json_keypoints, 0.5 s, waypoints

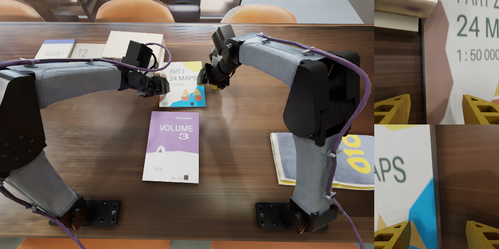R 469 -72 28, 17 36 -92, 0 -93 -37, 46. L 434 116 36, 41 -30 -86, 0 -95 33, 45. Camera 54 1 554, 41 1 -91, 1 -100 0
{"right": {"points": [448.1, -115.8, 138.2, 469.0, -41.8, 40.4, 468.7, -103.1, 16.1]}, "left": {"points": [384.1, 151.6, 139.2, 433.7, 85.5, 46.4, 433.8, 146.5, 25.4]}}

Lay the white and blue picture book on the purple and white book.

{"right": {"points": [451.3, -112.3, 135.2, 470.2, -39.6, 36.1, 468.8, -100.7, 12.6]}, "left": {"points": [406.7, 156.9, 124.7, 459.9, 91.8, 33.2, 458.0, 153.0, 11.5]}}
